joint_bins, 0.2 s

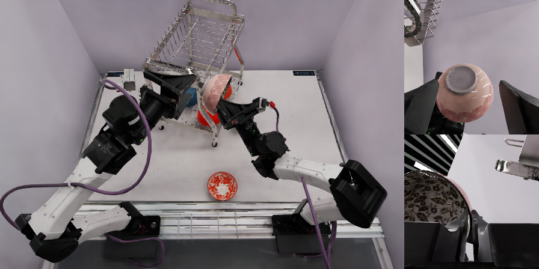R joints 47 78 38 71 11 88, 275 -6 399, 72 50 49, 36 34 -87, 5. L joints -43 58 75 -16 -13 -77, 258 77 480, 87 -49 1, -12 -19 98, 84. Camera -177 25 969, 51 2 -86, 0 -100 -3

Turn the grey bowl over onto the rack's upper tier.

128 129 128 130 129 128 0 128 127 127 128 128 128 255
